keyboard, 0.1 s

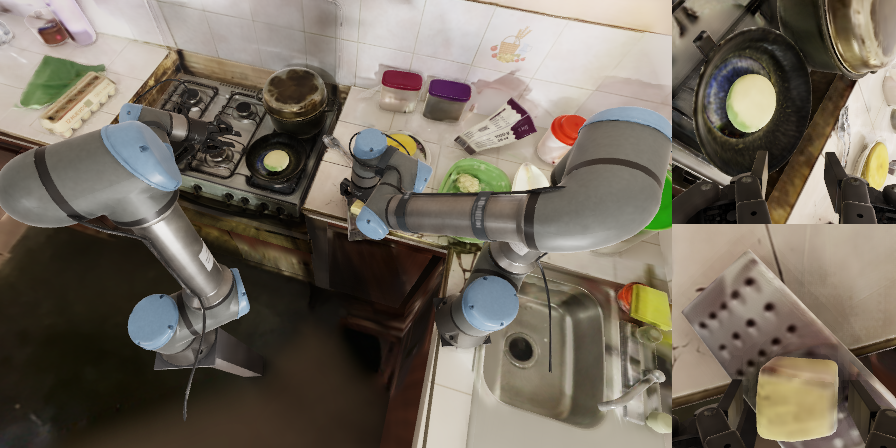R 81 933 534, 0 100 0, 84 0 -55, 71. L -323 870 754, 65 67 35, 58 -74 32, 41. Camera 1160, 0 89 46, 100 -1 0

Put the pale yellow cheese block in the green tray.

R> x1 L> a2 r3 s1 x1
